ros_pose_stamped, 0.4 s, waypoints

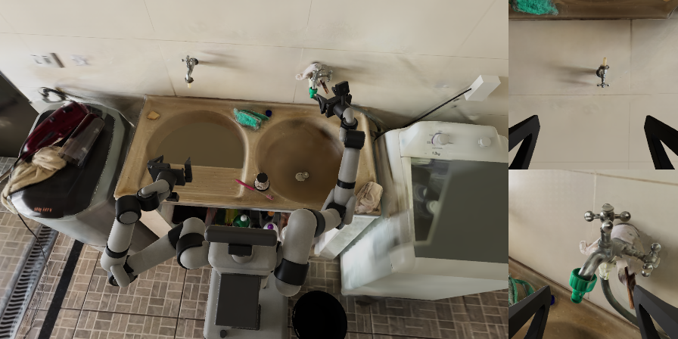R 619 -271 307, 86 48 -15, 50 -87 6, 68. L 279 251 318, 93 -1 -37, 1 100 1, 89. Camera -200 -42 1182, 47 3 -88, 6 -100 0
right_pose: {position: {x: 0.6192, y: -0.2710, z: 0.3068}, orientation: {x: -0.728, y: -0.216, z: -0.635, w: 0.144}}
right_gripper: {position: 0.0680}
left_pose: {position: {x: 0.2795, y: 0.2512, z: 0.3179}, orientation: {x: 0.009, y: 0.828, z: 0.002, w: 0.561}}
left_gripper: {position: 0.0892}

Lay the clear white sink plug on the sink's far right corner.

right_pose: {position: {x: 0.5272, y: -0.2675, z: 0.1914}, orientation: {x: -0.847, y: -0.278, z: -0.436, w: 0.125}}
right_gripper: {position: 0.0690}
